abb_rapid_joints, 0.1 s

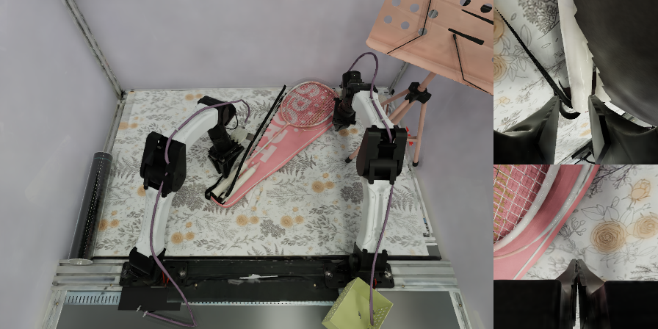R joints -2 138 122 -52 1 8, 525 -309 42, 37 -1 -93, -16 -99 -5, 0. L joints -25 133 113 -79 21 22, 329 105 53, -27 -26 -93, -66 -66 37, 32. Camera -175 -1 955, 51 3 -86, 1 -100 -3
T_ROB_R: MoveAbsJ [-1.7,138.4,121.7,-52.2,1.1,8.1], vmax, fine, tool0;
T_ROB_R: g_MoveTo 0.0;
T_ROB_L: MoveAbsJ [-24.8,132.8,113.0,-78.9,20.5,21.7], vmax, fine, tool0;
T_ROB_L: g_MoveTo 31.7;

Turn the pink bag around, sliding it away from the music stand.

T_ROB_R: MoveAbsJ [0.4,136.8,119.7,-58.8,0.9,23.8], vmax, fine, tool0;
T_ROB_L: MoveAbsJ [-22.1,133.3,113.1,-74.9,25.9,19.3], vmax, fine, tool0;
T_ROB_L: g_MoveTo 15.6;
